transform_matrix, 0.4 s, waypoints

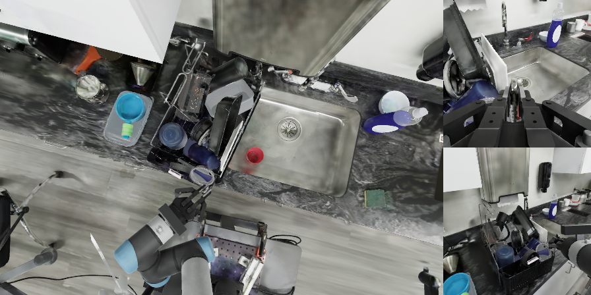R 391 163 254, 75 -53 -41, -58 -82 0, 10. Camera 455 127 1048, 11 2 -99, 25 -97 0
matrix: 0.332 -0.577 0.746 0.391 -0.235 -0.817 -0.527 0.163 0.913 0.000 -0.407 0.254; gripper: 0.010

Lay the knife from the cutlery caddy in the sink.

matrix: 0.335 -0.576 0.745 0.391 -0.234 -0.817 -0.527 0.163 0.913 0.002 -0.409 0.400; gripper: 0.000
